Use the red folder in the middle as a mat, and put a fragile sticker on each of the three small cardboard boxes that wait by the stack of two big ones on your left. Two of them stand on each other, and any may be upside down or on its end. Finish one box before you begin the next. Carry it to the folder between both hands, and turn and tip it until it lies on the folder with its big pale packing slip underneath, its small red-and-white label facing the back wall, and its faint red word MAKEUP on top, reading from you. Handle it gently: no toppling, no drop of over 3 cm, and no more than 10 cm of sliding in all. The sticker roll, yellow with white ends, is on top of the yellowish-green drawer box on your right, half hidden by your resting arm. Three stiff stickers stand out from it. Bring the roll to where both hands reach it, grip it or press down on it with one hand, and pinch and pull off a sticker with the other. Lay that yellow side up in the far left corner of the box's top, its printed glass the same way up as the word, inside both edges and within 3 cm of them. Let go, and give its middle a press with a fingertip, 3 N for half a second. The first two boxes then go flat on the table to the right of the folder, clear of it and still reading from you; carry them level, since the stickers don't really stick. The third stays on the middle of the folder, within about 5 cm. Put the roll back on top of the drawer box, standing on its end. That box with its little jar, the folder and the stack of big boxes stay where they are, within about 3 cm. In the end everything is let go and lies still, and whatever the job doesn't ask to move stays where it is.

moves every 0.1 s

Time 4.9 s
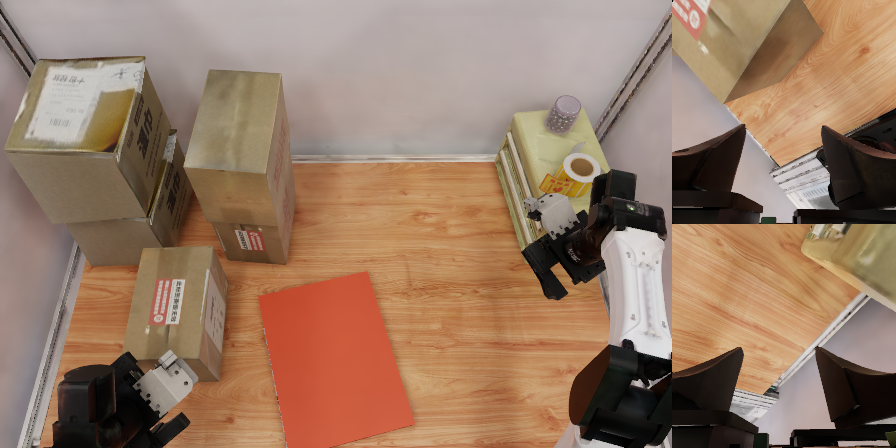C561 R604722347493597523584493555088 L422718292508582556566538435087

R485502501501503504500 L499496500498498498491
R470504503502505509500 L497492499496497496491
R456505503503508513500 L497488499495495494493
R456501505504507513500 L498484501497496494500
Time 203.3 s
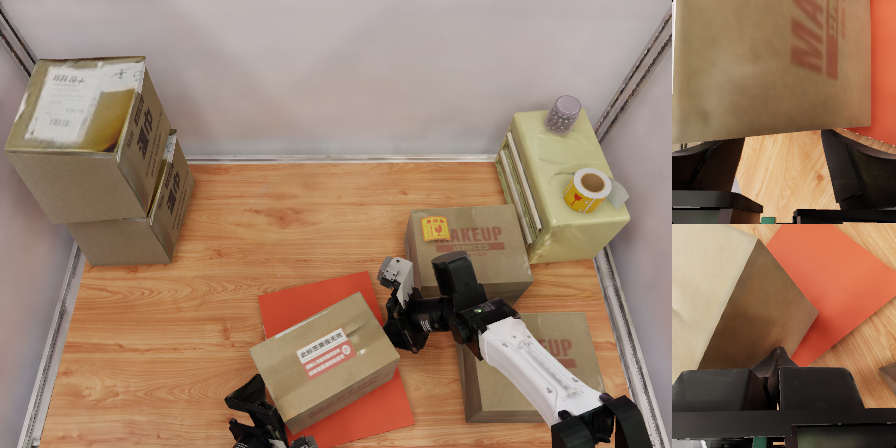C561 R519731323419558512541541582000 L473733298547536581531579447087

R487448478495493505500 L530443490495513487500
R487443480497494506500 L533436488489518483500
R488440481498494506500 L536433486484523479500
R488448481499494506500 L538434486480528475500
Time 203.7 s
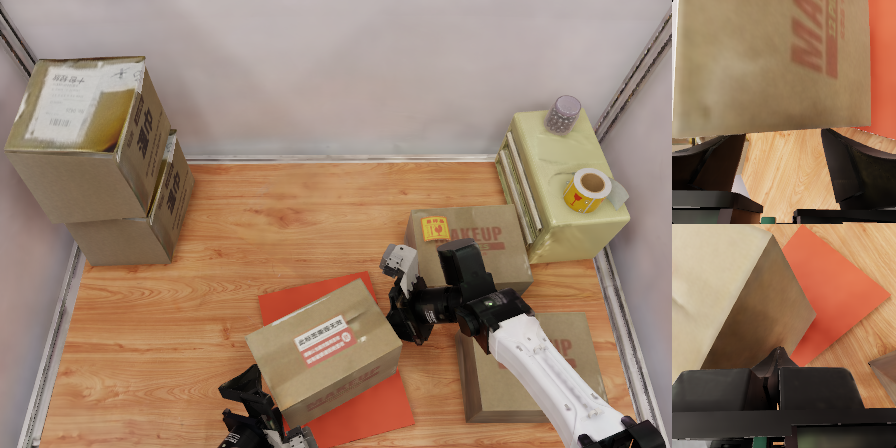C561 R519719324419557514542538583000 L474720300550539577533574442087

R488455480499494507500 L540436486479532471500
R488466479498494507500 L539447488477534472500
R488472478497495507500 L540454489476536472500
R487473478497495508500 L537453492476537472500
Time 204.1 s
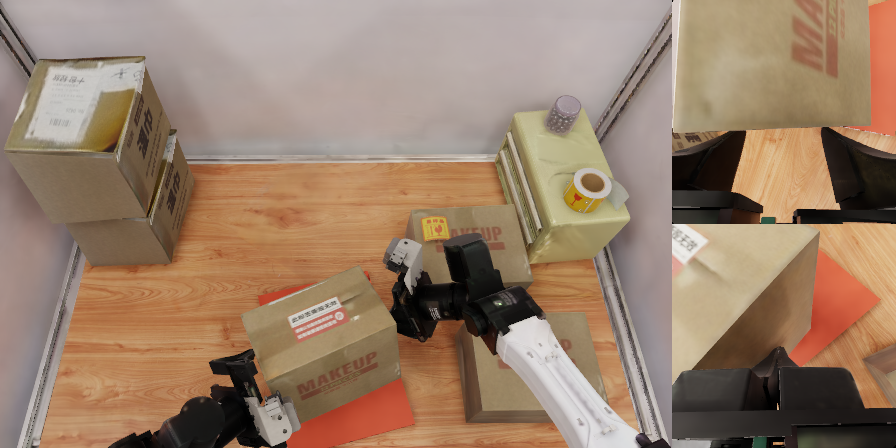C561 R519713323420557516543536583000 L472716303562548562535554424087

R487473478498495508500 L535449495477537471500
R487477479499494508500 L532451498477535472500
R488483480499494507500 L529451499478534472500
R487488482499494507500 L528452499479532472500
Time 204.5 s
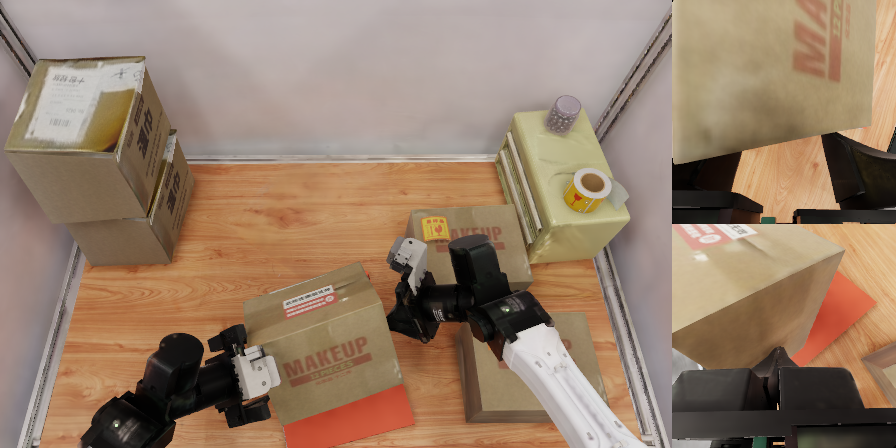C561 R520710323419555519543535583000 L471716307572557540533523408087

R487491484500495507500 L526454498481530473500
R486492485501495507500 L525458498483527474500
R486490486502495506500 L524457499485524474500
R485489487503495506500 L523459501484522474500
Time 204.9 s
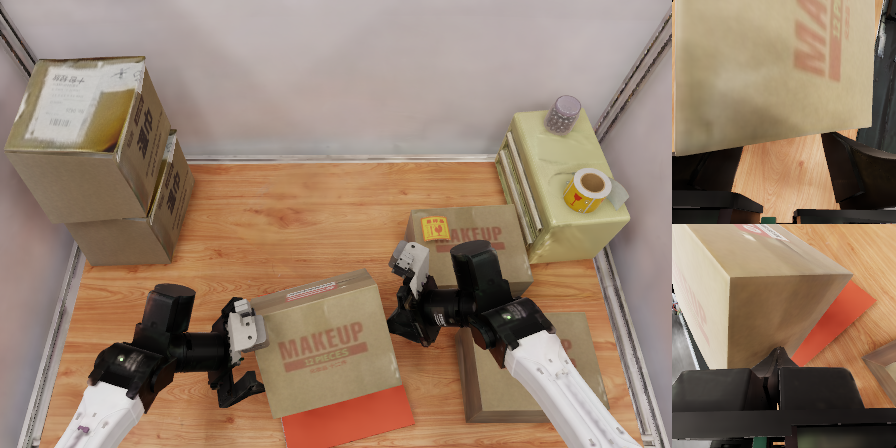C561 R520711322419555521544534583000 L471717310581557516525493403087

R485490487503494506500 L521462502483520474500
R484493486503494507500 L521465502481518473500
R483494486503494507500 L520466503480515473500
R482495487504494507500 L520468505478513474500
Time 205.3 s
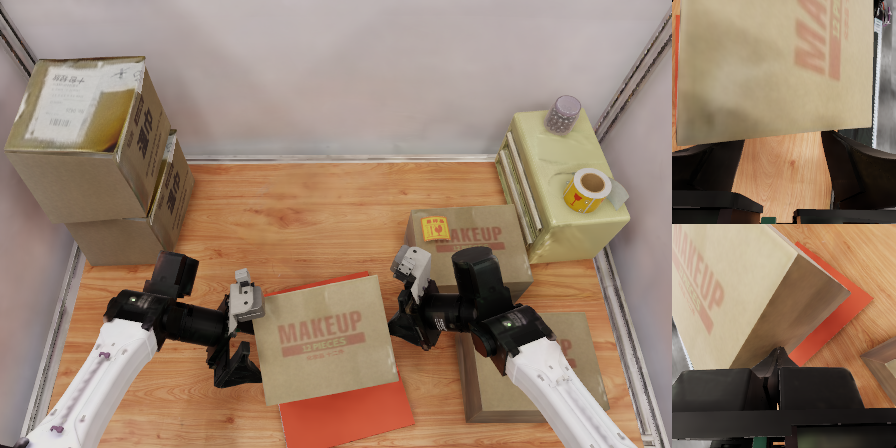C561 R521714322420555523546532583000 L470719313585553496516468407087

R481493488504494507500 L520469507477510474500
R480492489505493507500 L521471511476508475500
R479492489506493508500 L521473512476505475500
R479492490506493508500 L522475514480502476500
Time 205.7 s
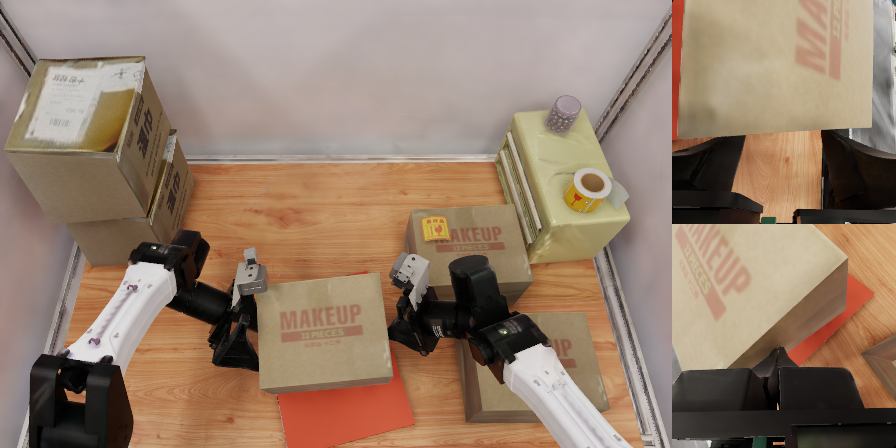C561 R521718321421556525547530583000 L470723317585548476507447416087

R479491491506493509500 L523475514484499477500
R479488493506493509500 L524474514488496478500
R479483494506492510500 L524468513492494479500
R479484494505492509500 L524469512493492479500
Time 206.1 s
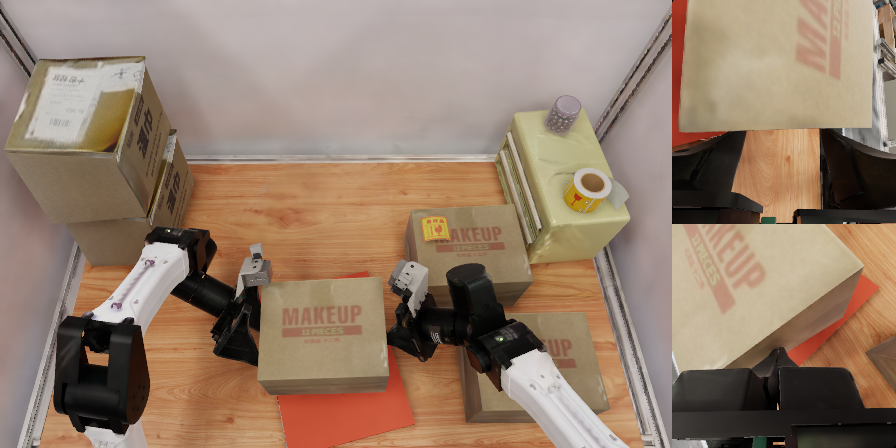C561 R521722320421556526548530582000 L470727318584544469502439421087

R479485494505492509500 L524470511494491479500
R479488493504492509500 L524472511495491479500
R480490493503492508500 L525474512494491480500
R480490493502492508500 L525475512495491480500
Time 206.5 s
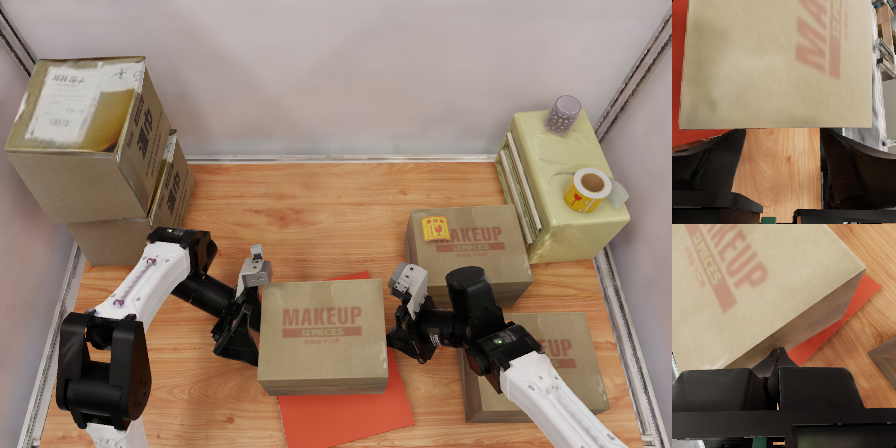C561 R521723320421556526548530583000 L470728319584543468502438421087

R480491493502492508500 L525476512495490480500
R480492493502492508500 L525476512495490480500
R480491494502492508500 L524475511495490480500
R479488494502492508500 L524474510494491480500
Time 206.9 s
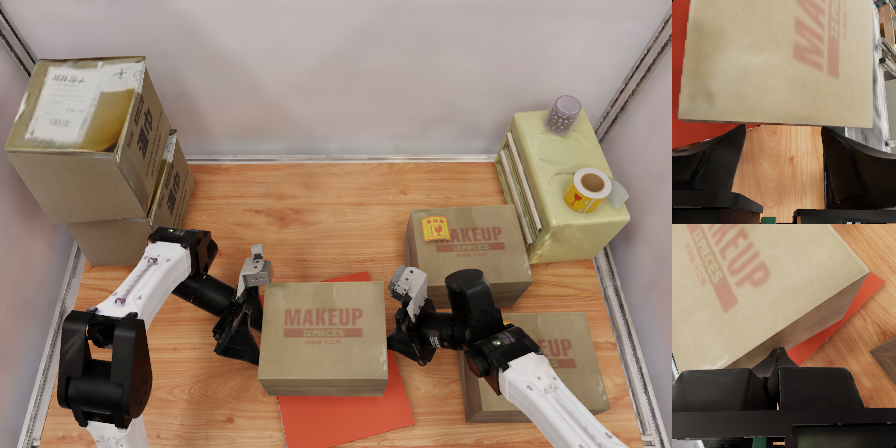C561 R521725319421556525548530582000 L470729319584544468502439421087

R479485495503492508500 L524473509493491480500
R479484495503492508500 L524472508494491480500
R479484495503492508500 L524471509495491480500
R479484495503492508500 L524469509495490480500
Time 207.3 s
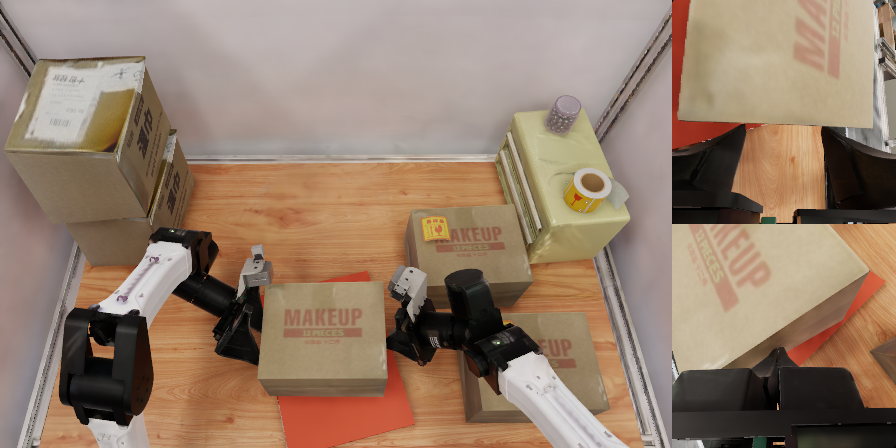C561 R521725319421556525548530582000 L470730319584543468501439421087

R479484495503492508500 L524469509495490480500
R479484495503492508500 L524469509495490480500
R478495497504492509500 L523482506495492485500
R477506499506492510500 L522494503495493489500
R478515498505492509500 L522501501494493490500
R478516496504492509500 L522503499494494491500
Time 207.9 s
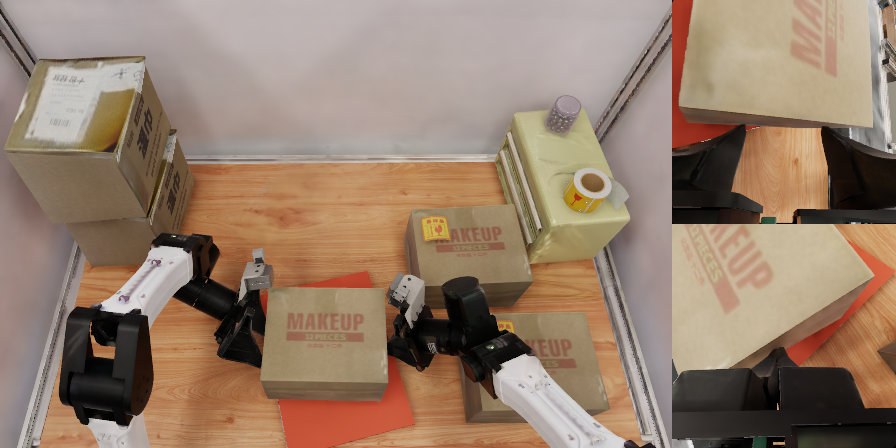C561 R521734318422557524548532582000 L470735319584544469504438421087

R479508497504492508500 L521502498495496491500
R480501498504493507500 L518501498495498492500
R492498499503496503500 L506504498498501497500
R505501498501499499500 L494508497501504503500
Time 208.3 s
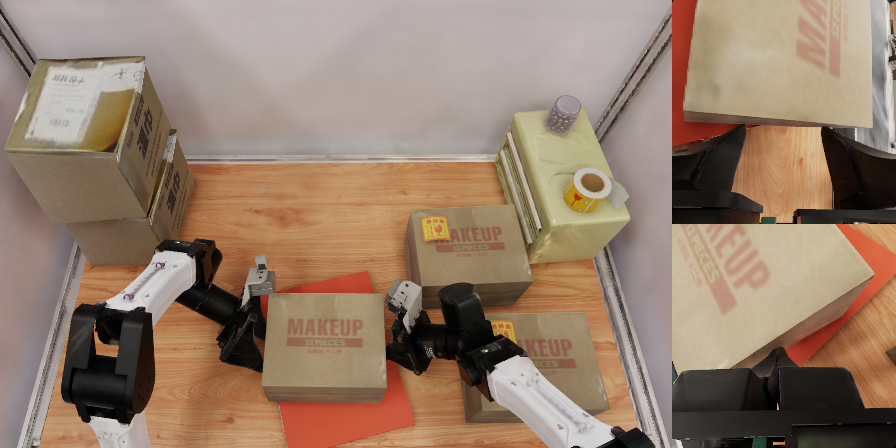C561 R521738318421557524548531582000 L469739319582547469505438421087

R507501496 L494505498502504503500
R515502495500499498500 L489500498501502500500
R524502495 L485494497498500497500
R530497498501501491514 L485491497496499496500
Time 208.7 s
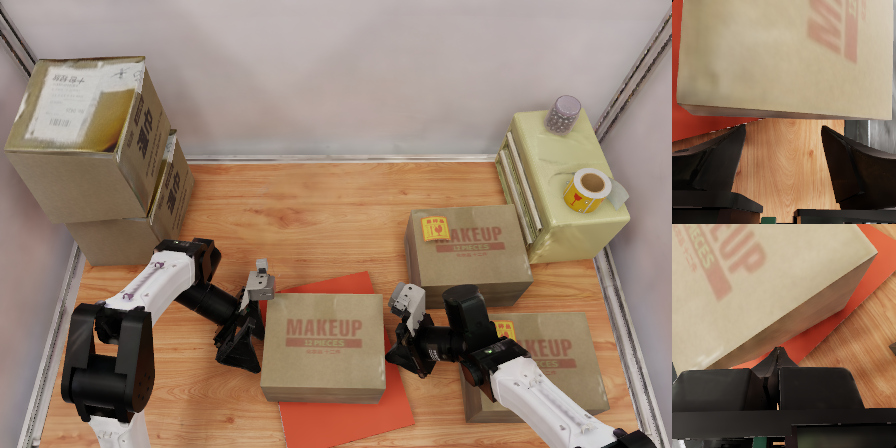C561 R524739317422558523548532582000 L466742320579552468504444417087

R532494499502503485507 L486490497494497496500
R530482502504503478508 L493489497494497496500
R531469510507505473500 L499487497494498496500
R526471512507504477500 L502487497494498496500
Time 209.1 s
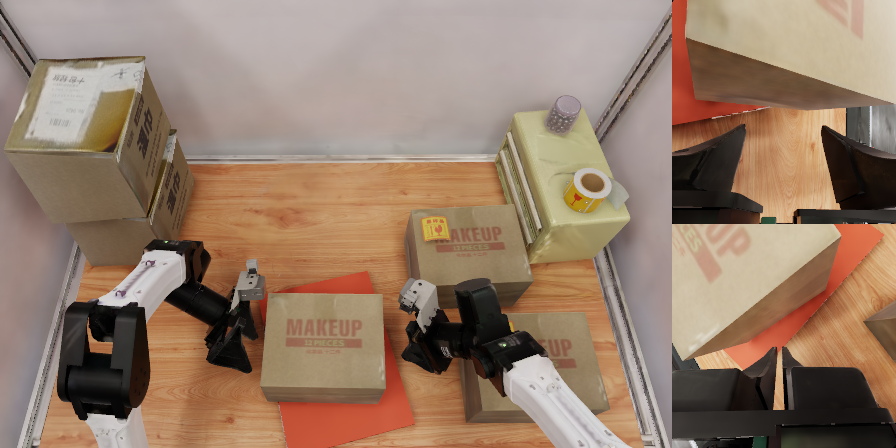C561 R531733318431568527554523581007 L463743320580552469504444417087

R529472513506506481506 L502487497494498496500
R533477513504507484505 L503487497494497496500
R536472519504509486500 L503486498495497496500
R530472519505508489500 L503487498495497496500
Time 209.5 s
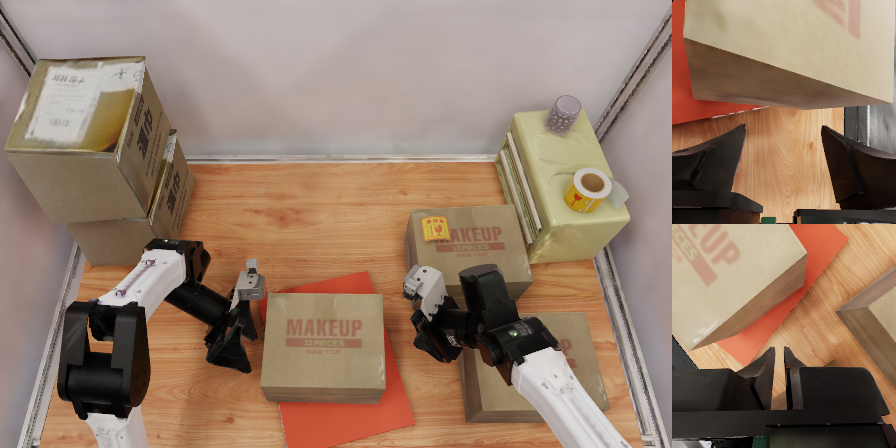C561 R536725322440574532559513579012 L463742319580551468504443418087

R531471523505509492506 L503489498495497496500
R532474523504509494506 L503491497496498496500
R536472528504511495505 L503495497497499497500
R530477526504509496500 L503497499
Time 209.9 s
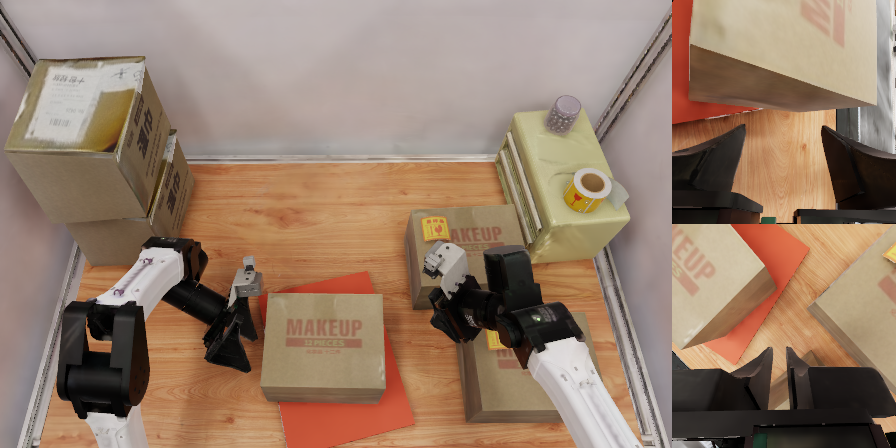C561 R544716329445573541567509574017 L463740319582548468504439421087

R530480525503509497506 L502499500
R532481525502509498505
R537477529502510499500
R530479525503508499500
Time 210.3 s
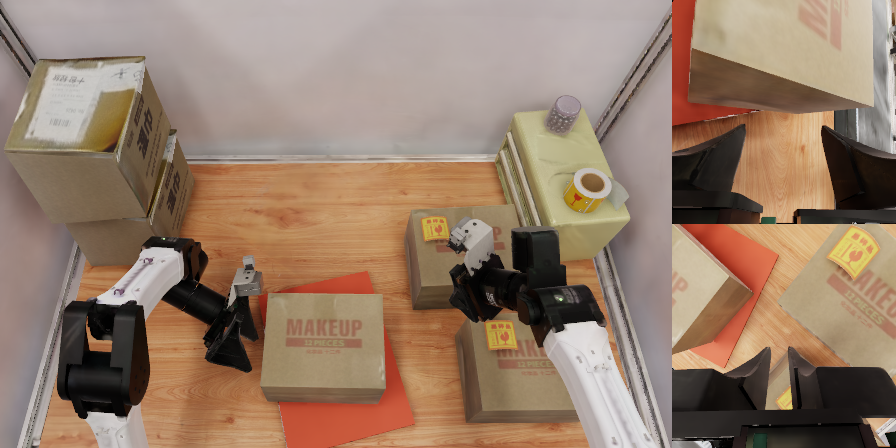C561 R553711337450572548574507567022 L463739319582547468504439421087

R528479522503507500506
R529480520503507500506
R535477525503508501505
R531480522503507500500
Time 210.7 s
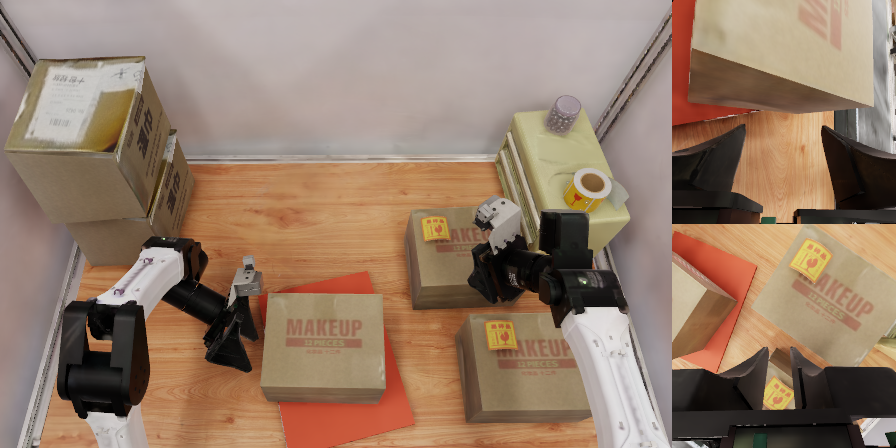C561 R561706344453570554580507560028 L463739319582547468504439421087

R531480521503506500506
R530480519503506500506
R535475522504507500500
R532479518503506499500
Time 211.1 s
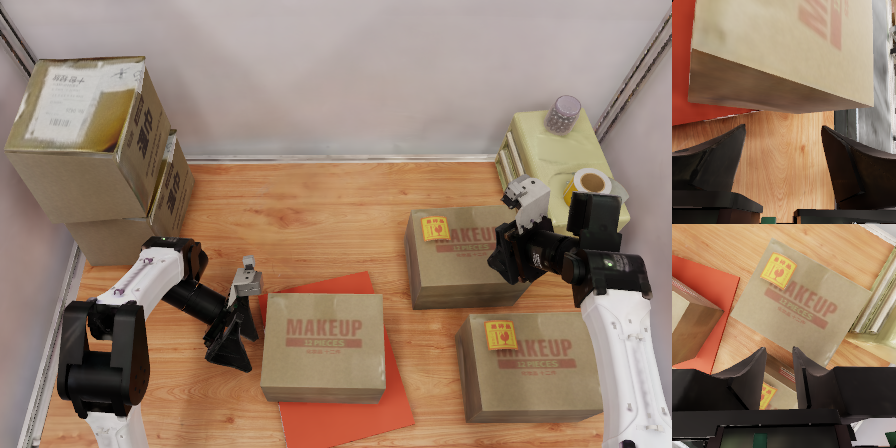C561 R568701350455568559583507555033 L463739319582547468504439421087

R532479518503506498500
R532480517503506498500
R537477521503507498500
R533481517503506498505
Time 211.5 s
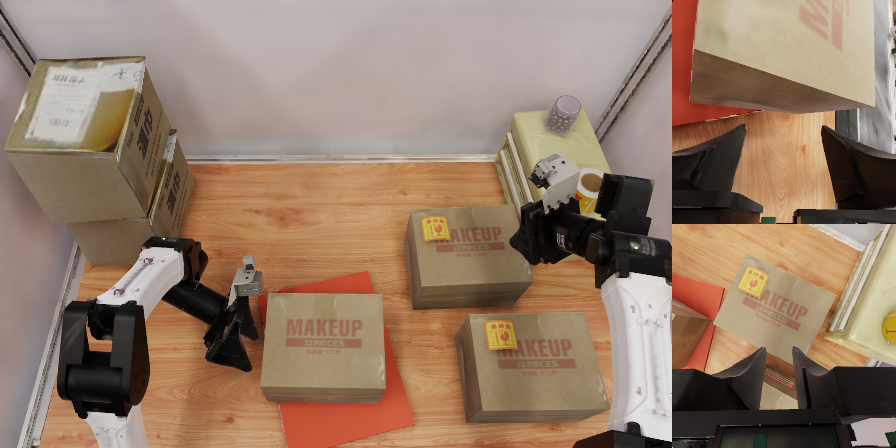C561 R579694357461565565587505548034 L463739319582547468504439421087

R534482518503506497500
R533484518502506497500
R538482523503508497500
R535485519502507497500
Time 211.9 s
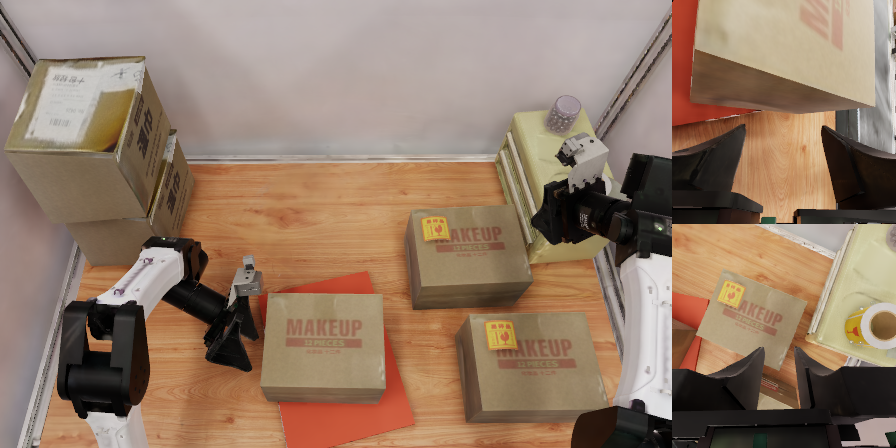C561 R588690364465563569590502543037 L463739319582547468504439420087

R536491519501508497500
R537494520501509496500
R541494524501510496500
R538496520500510496500
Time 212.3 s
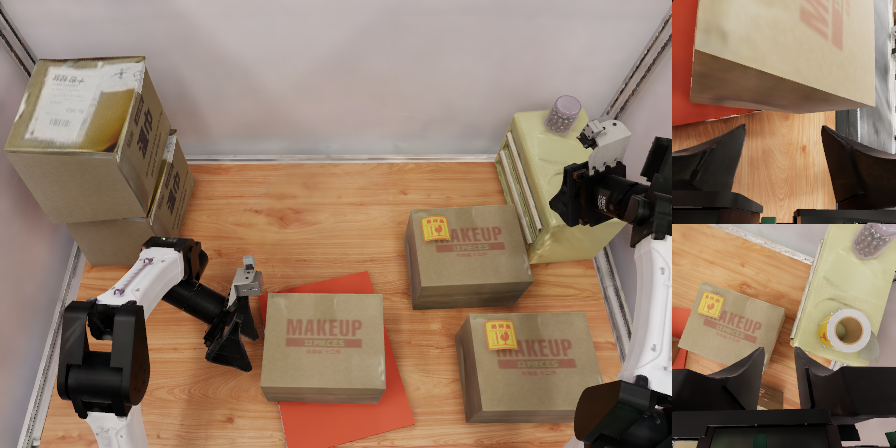C561 R597688371470562573593501538037 L463739319582547468504439420087

R536499518500510496500
R532502514499509497500
R529503512499508497500
R528503511499508497500
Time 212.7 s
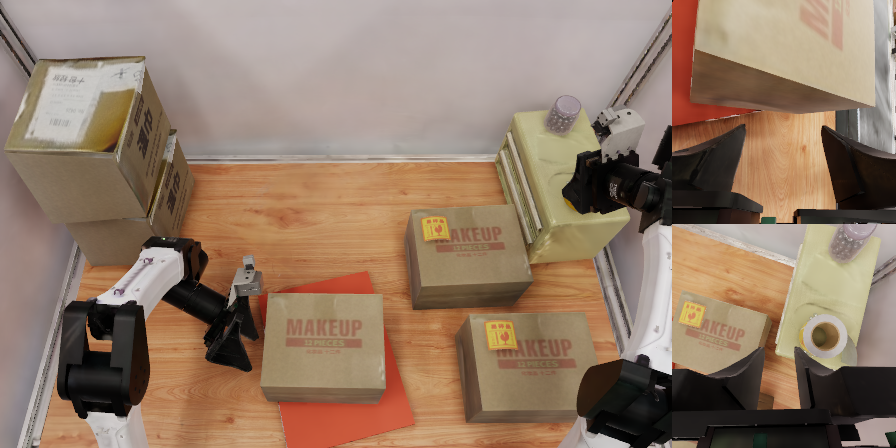C561 R603689377473562574594500534037 L463739319582547468504439420087

R525503508499508497500
R523501507499507497500
R521499506500507497500
R521498506500507496500
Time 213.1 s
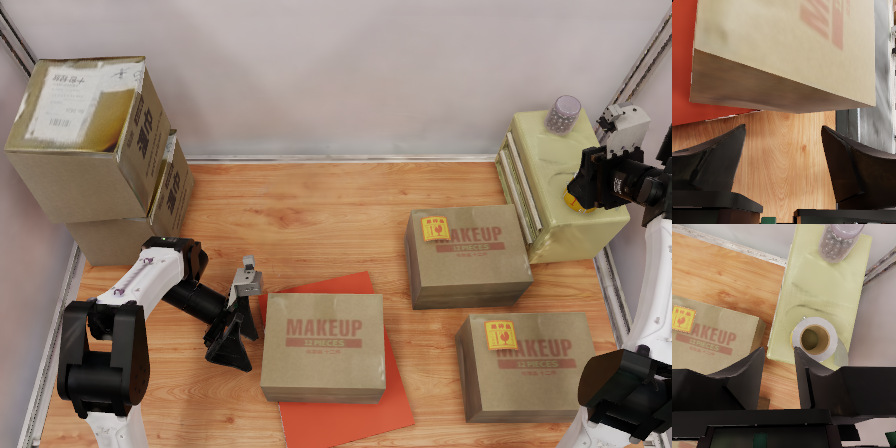C561 R606690379475562575595500532037 L463739319582547468504439420087

R521500504499507497500
R521499506500507496500
R519500504499506497500
R517500501499506497500
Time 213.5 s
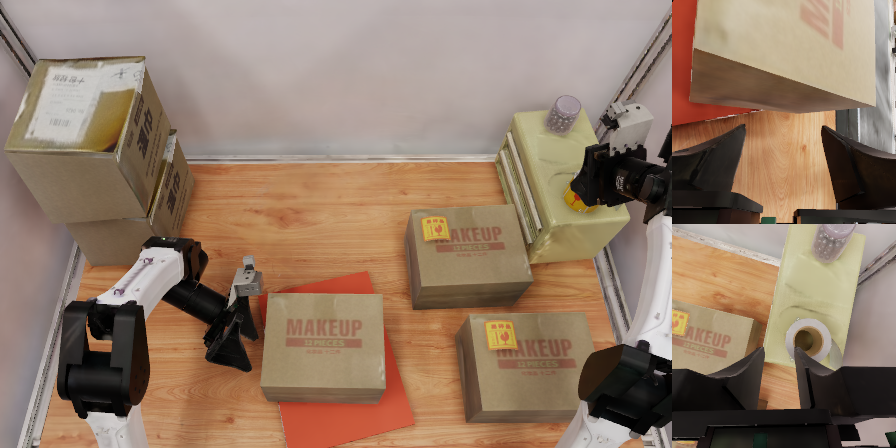C561 R608691381477562575595500530037 L463740319582547468504440420087

R515499500499505497500
R514498499499505497500
R514498499500505497500
R514498499500505497500
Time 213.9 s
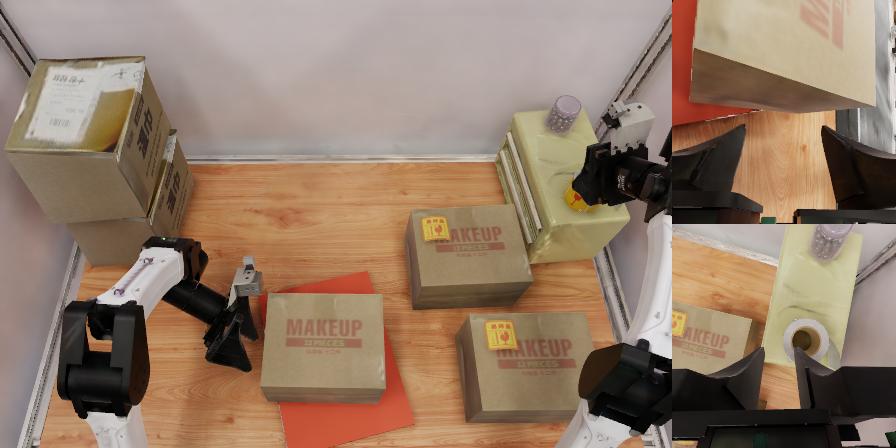C561 R609691381478562575596499529037 L463740319582547468504440420087

R512499499500504497500
R508499500500503498500
R503498501
R500498501
